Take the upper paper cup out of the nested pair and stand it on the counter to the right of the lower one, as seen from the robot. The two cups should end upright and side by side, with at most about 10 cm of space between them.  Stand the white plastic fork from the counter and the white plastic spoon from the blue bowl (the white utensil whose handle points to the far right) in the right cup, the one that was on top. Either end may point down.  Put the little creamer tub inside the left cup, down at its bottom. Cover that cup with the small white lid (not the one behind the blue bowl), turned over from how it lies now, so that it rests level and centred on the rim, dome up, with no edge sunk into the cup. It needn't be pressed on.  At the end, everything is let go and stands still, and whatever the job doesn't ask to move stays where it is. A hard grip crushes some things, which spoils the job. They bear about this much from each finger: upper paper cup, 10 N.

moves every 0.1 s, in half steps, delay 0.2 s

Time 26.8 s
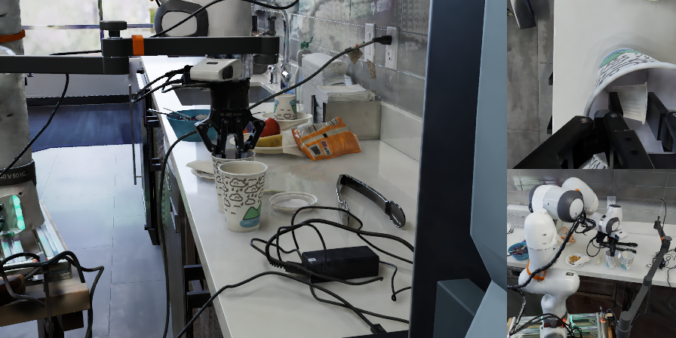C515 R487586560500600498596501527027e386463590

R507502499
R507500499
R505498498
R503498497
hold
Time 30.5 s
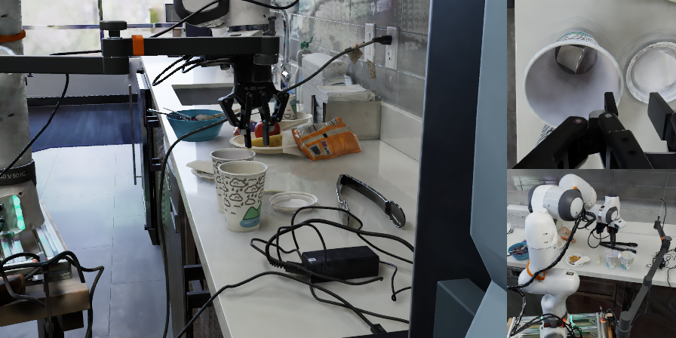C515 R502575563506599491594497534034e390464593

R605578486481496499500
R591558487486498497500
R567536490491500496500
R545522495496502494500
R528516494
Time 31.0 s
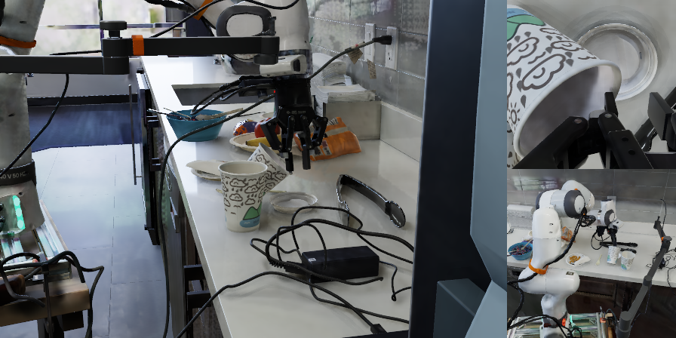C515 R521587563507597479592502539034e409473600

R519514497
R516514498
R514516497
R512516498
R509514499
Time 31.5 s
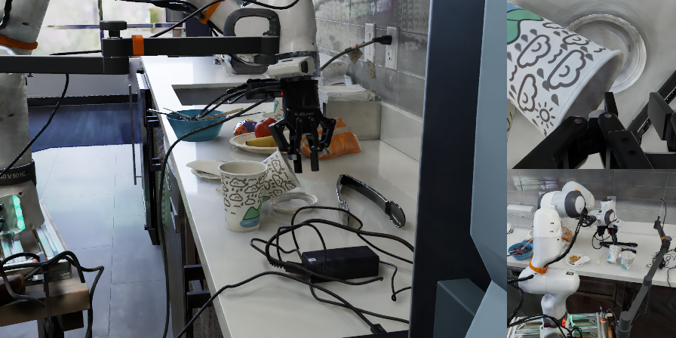C515 R524587563509597477592501539034e412475601

R506508500
R504502502
hold
hold
hold
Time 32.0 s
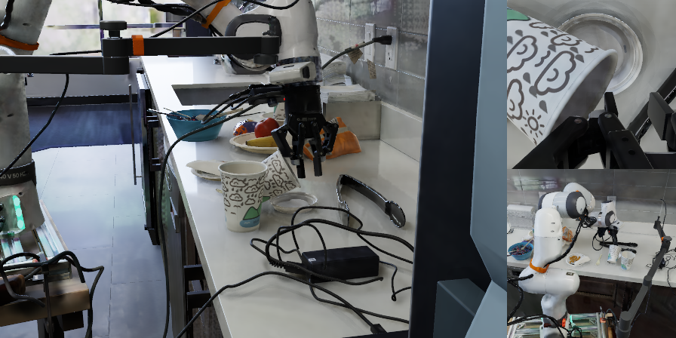C515 R525590563510597477592500538034e413476601

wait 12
R494496500
R489494500501500498500
R483488500500500496500
R477486497500500494500
R471482497499500491500
R467482495499500491500
R465482497498498488500
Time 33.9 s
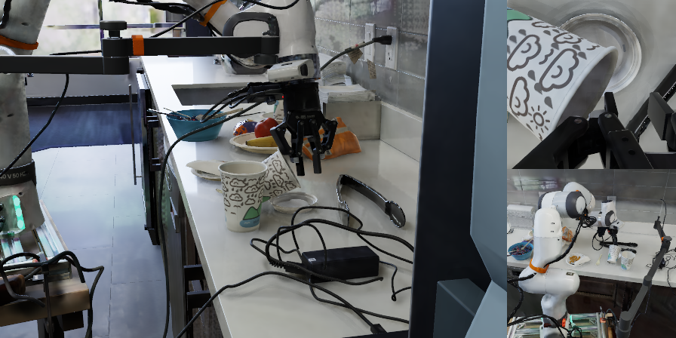C515 R525588563511597478592498538034e412475600

R464482498497498490500
R470488501497498492500
R471488501497498492500
R474490500497498492500
R475492498497498492500
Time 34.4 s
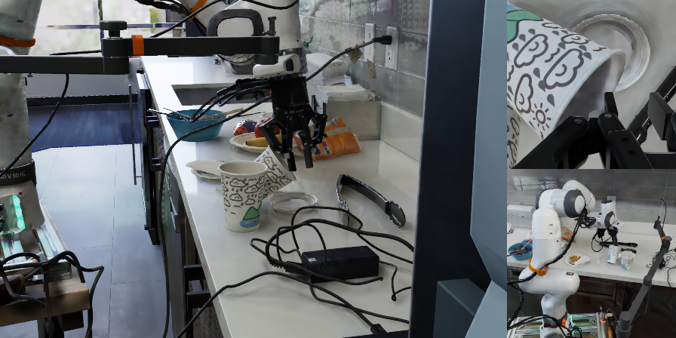C515 R521585562516597480592493538034e406471599

R473492498497500492500
R473490498497500492500
R475490498496498494500
R481492499496498494500
R487494501495498496500
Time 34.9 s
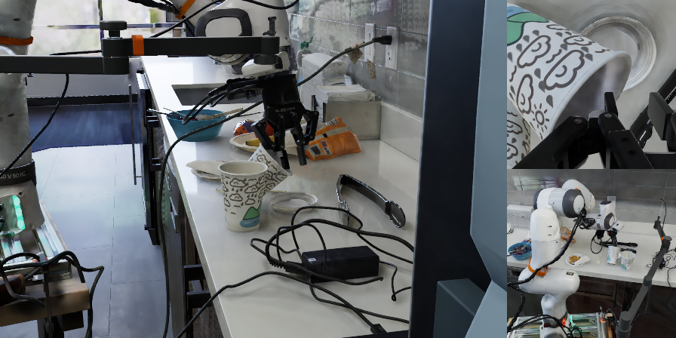C515 R517584562520596480592489538034e402469597

R491498501
R494498500
R494500498
R494498498
R496498498
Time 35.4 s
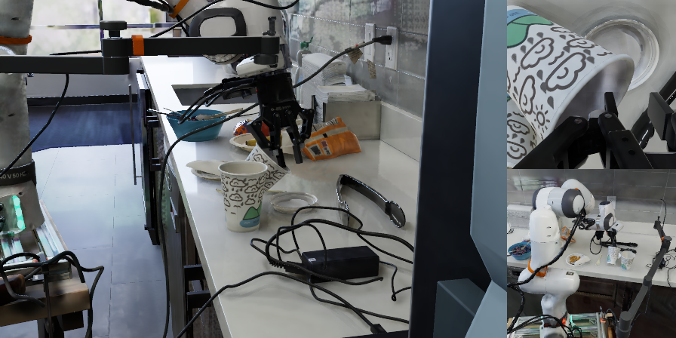C515 R516584562521596480592488538034e400468597

hold
hold
hold
hold
hold
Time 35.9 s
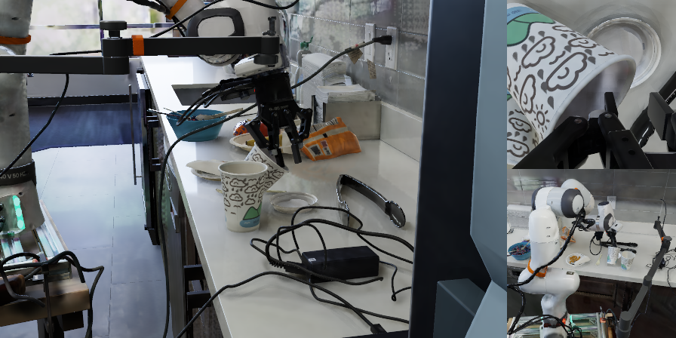C515 R515583562522595478591488539034e399467597

hold
R496500500501500498500
R490498498502500496500
R484494498501500492500
R479490498501500487500
R474486500502500484500
R471486503503500482500
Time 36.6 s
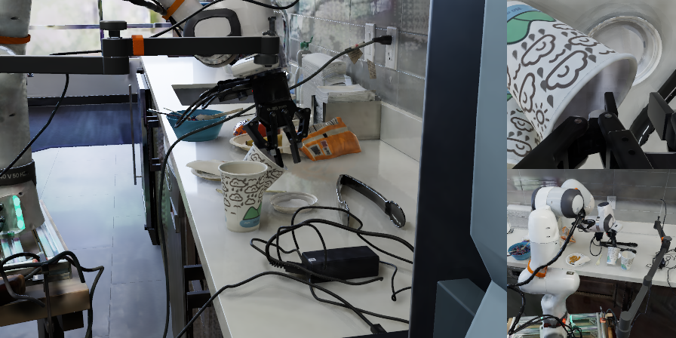C515 R515583561524594478591485539034e397467596

R468486504504500480500
R466486504504500480500
R466486504504500480500
R467486502504500480500
R470488501505500489500
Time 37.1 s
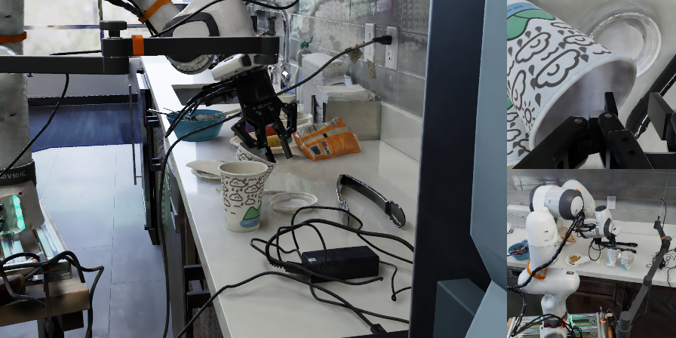C515 R511581561536591478588474539034e390464593

R472488500503500497500
R476488497503502503500
R478488495500502506500
R475490492498502510500
R472492489497502512500
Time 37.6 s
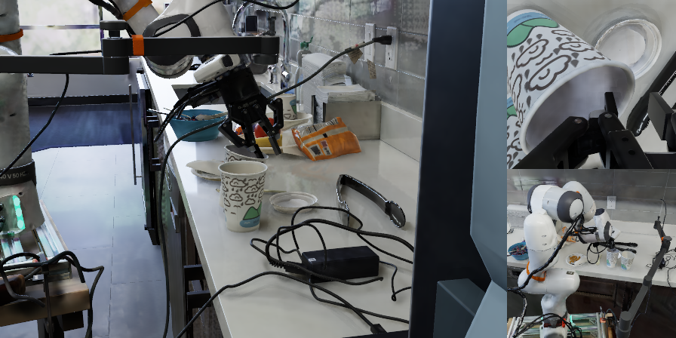C515 R506580562541589481587468539034e384462590

R472492489499502513500
R474492489499502513500
R480494492498500510500
R481494492498500510500
R480496492498500510500
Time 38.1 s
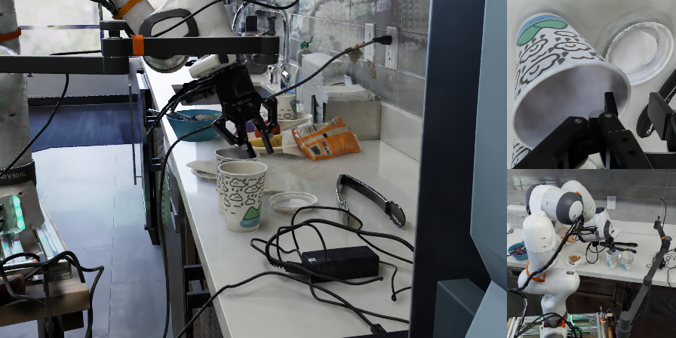C515 R502579561537591480588472538034e381462589

R480496492497498512500
R479494494497498512500
R485494494498498510500
R489494495497498507500
R493494497498498506500
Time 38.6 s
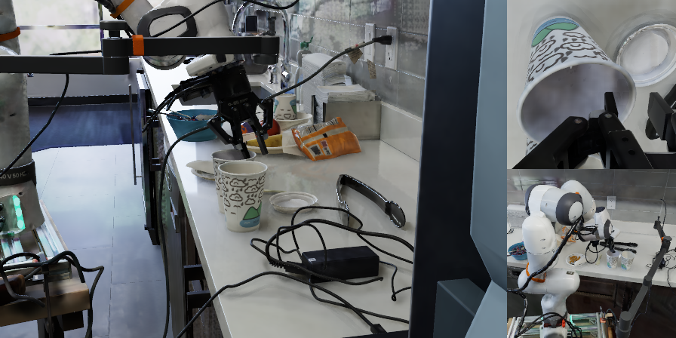C515 R499579561534592480590475537034e379462588

R494494498498498506500
R495494496
R495494496
R498494495
R500494494
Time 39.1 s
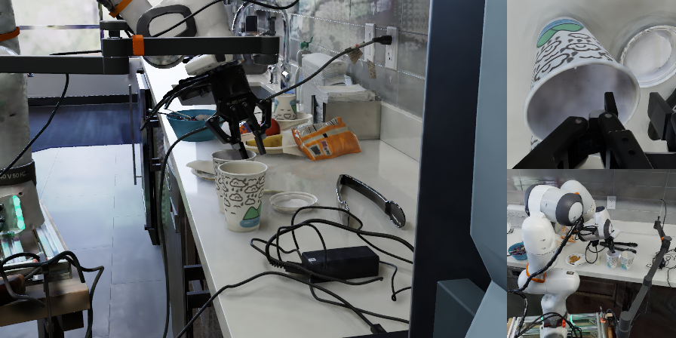C515 R498579561532592480590477537034e378461588

R503496493
R505498493
R504500495
R503502497
hold
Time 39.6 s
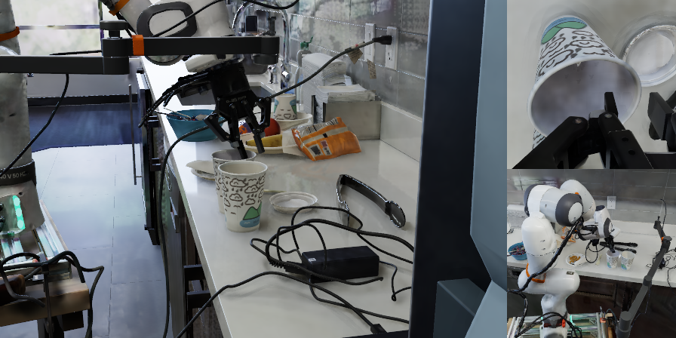C515 R498578561531593479590478538034e377461588

hold
hold
R502504501
hold
hold
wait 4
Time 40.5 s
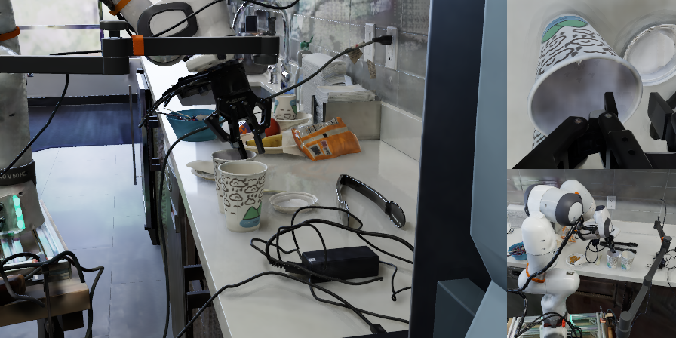C515 R498579560531593479590479538034e378461588

hold
hold
R500474500500500500492
R498448499500500500492
R500422500502500501494
R500402500
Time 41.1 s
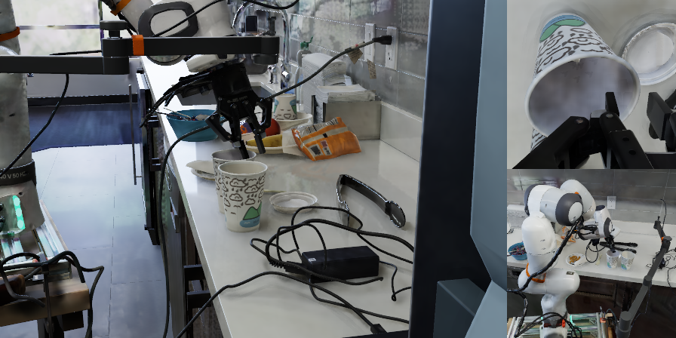C515 R498578560531593479590479538032e378461588

R543426506501498513500
R588456512499498523500
R621510516498498532500
R642554517493498534500
R624596507491498529500
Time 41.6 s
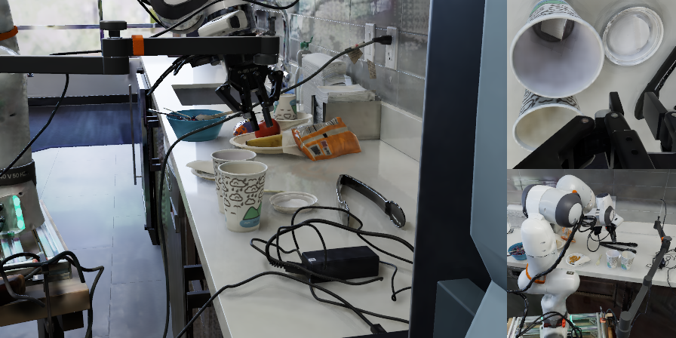C515 R504564561526595481591483537026e378462589

R598618497488500523500
R565612488490500515500
R542594480493500512500
R530564480495500507500
R526544483
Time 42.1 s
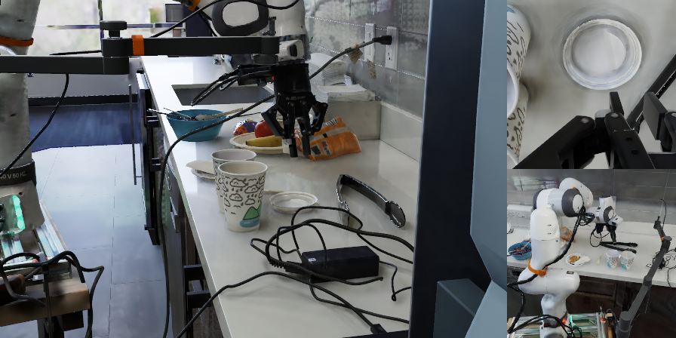C515 R521582565511597479592498538026e406471600

R521520485
R518504488
R513496490
R510492491
R508492490
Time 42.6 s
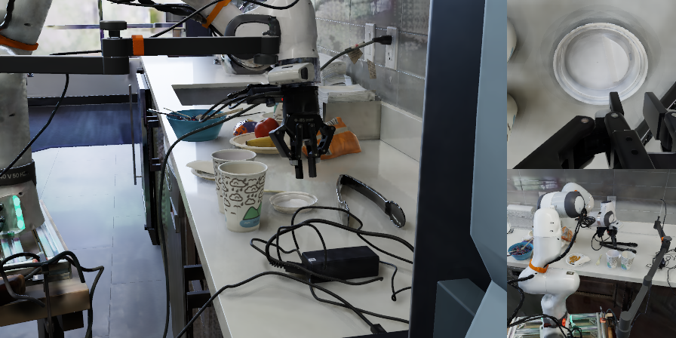C515 R524590564507597478592502538026e413476603

R508494490
R507494492
R504496495
hold
hold
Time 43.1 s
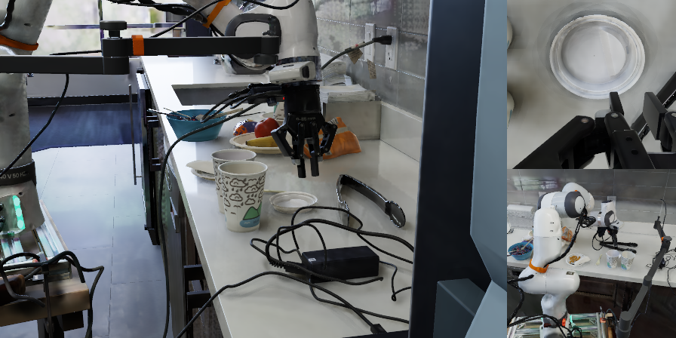C515 R525589563509597477592501538026e413477602

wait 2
R501508503487500495500
R504516506472500489500
R501524507459500483500
R497530512453502483500
R497530512452502480500
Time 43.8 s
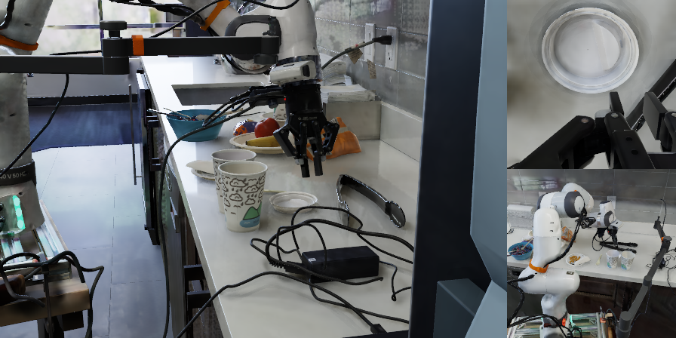C515 R527589563513595471592499539026e414477604

R499528508450502480500
R501524503451502478500
R502522501451502478500
R503522497460502482500
R503520493471502486500
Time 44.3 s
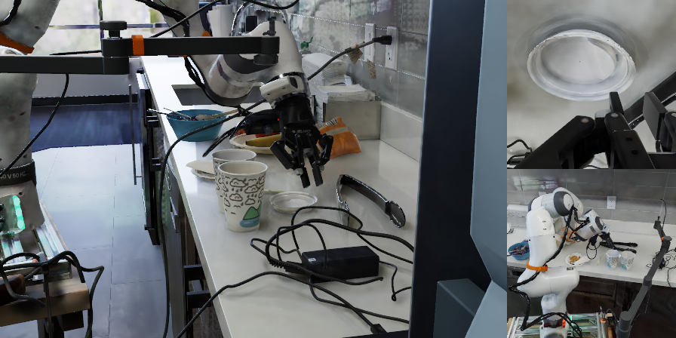C515 R527595566523581446592501539026e415481618

R505514489480502490500
R504504484486500492500
R506498485490500494500
R507498488493500495500
R506502491495500496500
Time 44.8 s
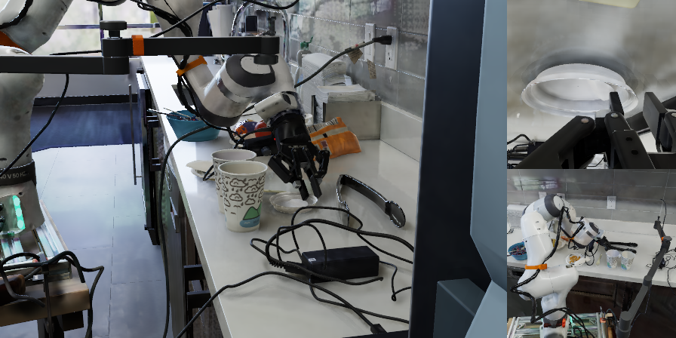C515 R527601567526572435592501538026e417489629

R505506493496500494500
R503504493496500494500
R502504494495500496500
R502504494495500496500
R500504494495500496500
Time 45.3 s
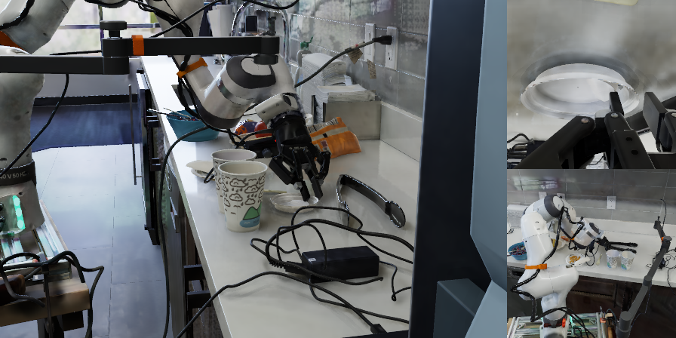C515 R528602566526571435592501538026e417490630

R500504496
R500504496
R500504496
R500504496
R500502496495500496474
R500500496495500496474
R501468498497500497477
R500440500497500497486
R499422539518496499491
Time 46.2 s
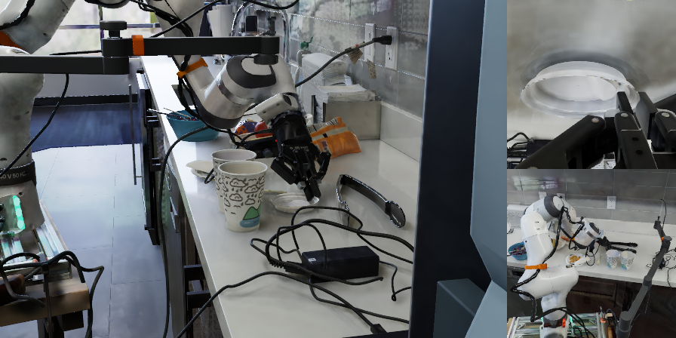C515 R528601566527571435592501538011e417489629

R497410581539490501492
R492412615559488502493
R482420635573486506494
R476434628579486506495
R472446618579484506500
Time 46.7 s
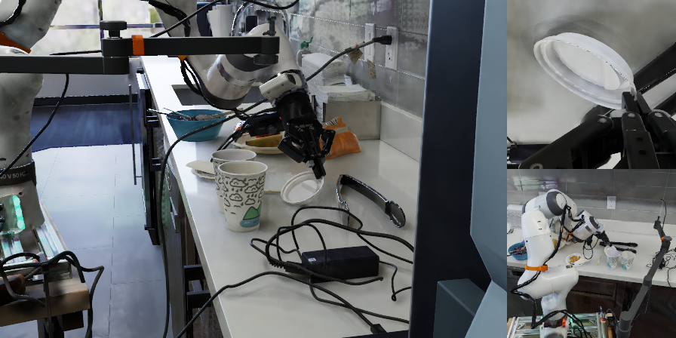C515 R532591577531580449590492542004e412482622

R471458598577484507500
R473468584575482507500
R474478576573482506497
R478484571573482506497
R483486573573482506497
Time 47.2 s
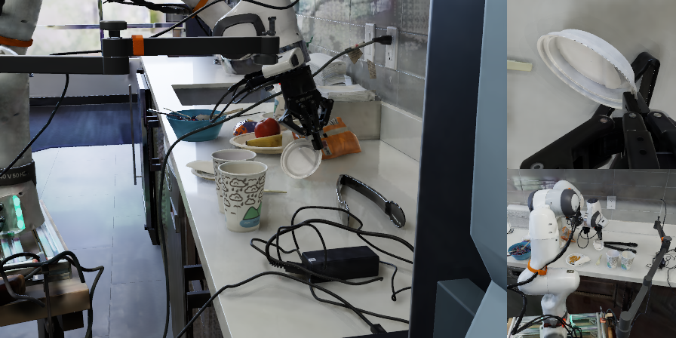C515 R532583597532595498587471540003e406472605

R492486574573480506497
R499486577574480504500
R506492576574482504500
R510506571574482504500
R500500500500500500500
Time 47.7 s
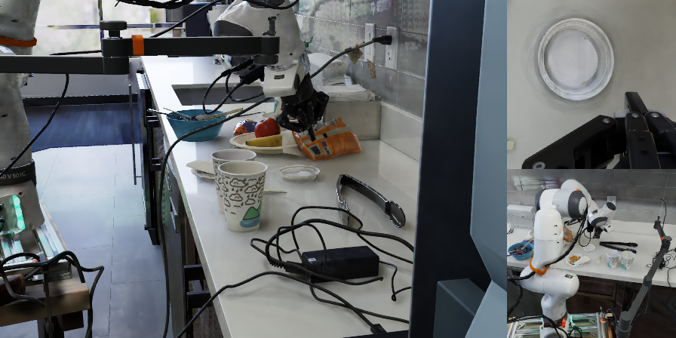C515 R530580610528584546584455531000e407472597

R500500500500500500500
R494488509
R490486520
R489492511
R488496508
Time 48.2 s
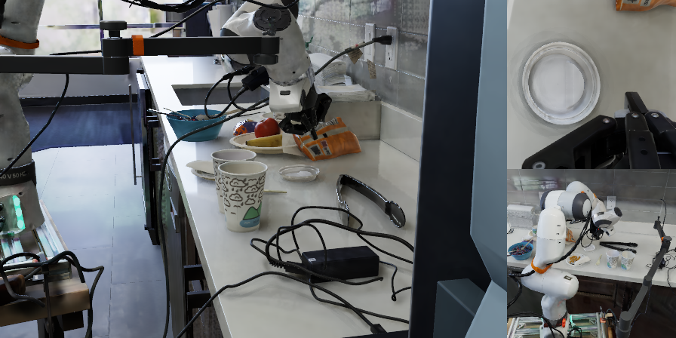C515 R531580613527577558582450528000e410474595

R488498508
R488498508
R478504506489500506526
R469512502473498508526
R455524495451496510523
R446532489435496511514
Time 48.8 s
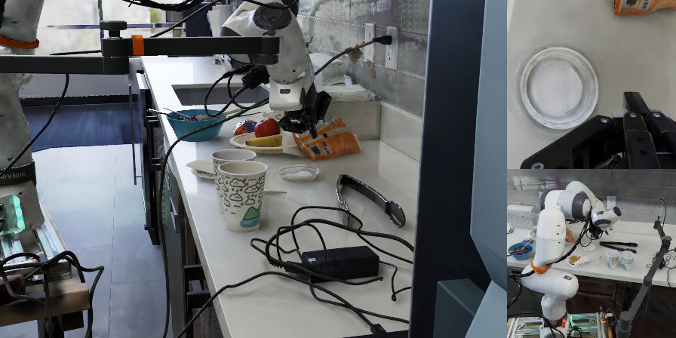C515 R530580614526578557582451529007e410473596

R444532488426494511505
R447530487425492510500
R457524485428494508500
R469518481431494506500
R480512481440494504500
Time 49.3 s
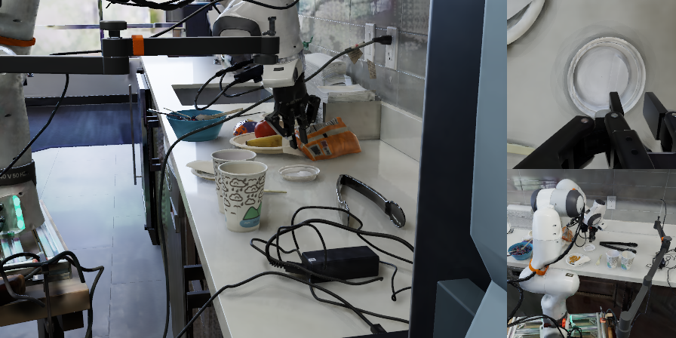C515 R522586614517596523583474549026e405471602

R489508480449494503500
R492506482457496504500
R496508479463496507500
R499506480474498505500
R507504483481498503500
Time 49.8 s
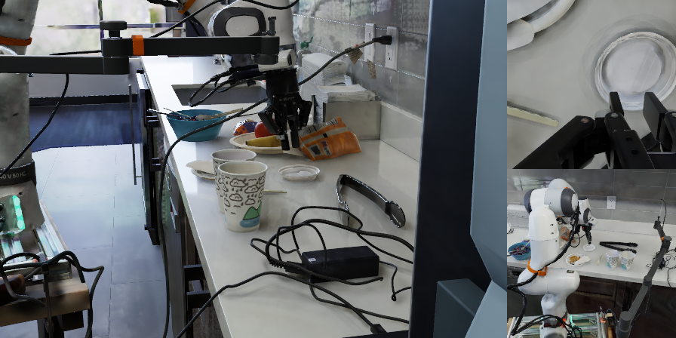C515 R518588613514599490582494557026e403471607

R509502484488500502500
R510502485490500503500
R510502487490500503500
R509502489491498501500
R509502493493498501500
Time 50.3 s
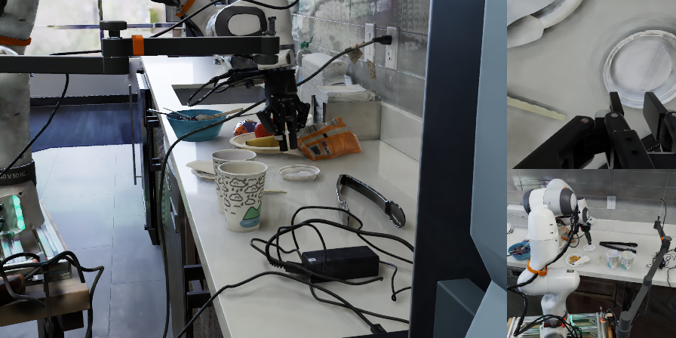C515 R517588612513598484582499558026e403471608

R506504496
R503502497
hold
hold
hold
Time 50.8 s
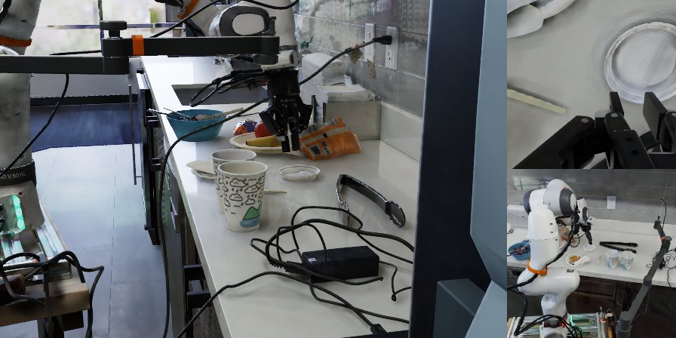C515 R519588611512597481581501558026e405472609

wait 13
R494508498489500491500
R493516497477500482500
R490526498469500475500
R487534506469498470500
R485536505469498470500
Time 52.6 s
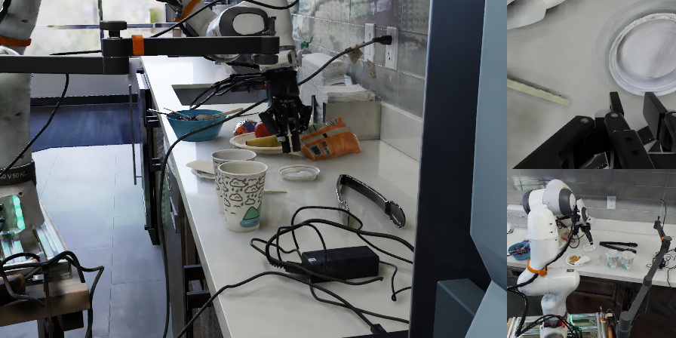C515 R519588609514596475581503558026e404472610

R488536502469498470500
R491536501469498470500
R496540500471496471500
R500536504480496479500
R504538506491496485500
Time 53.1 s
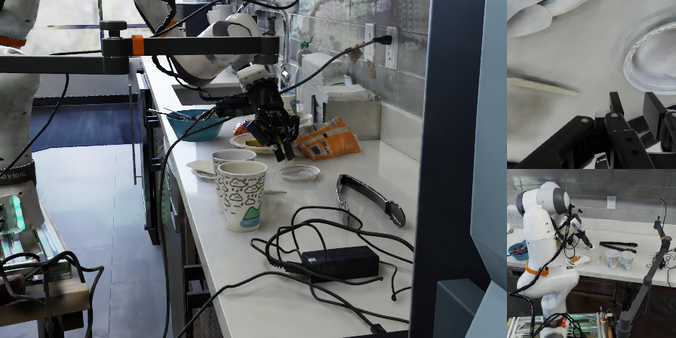C515 R515593608532581451582503557026e402472616

R507536505497498492500
R509534504
R509528506
R510528508
R510530508503494497500
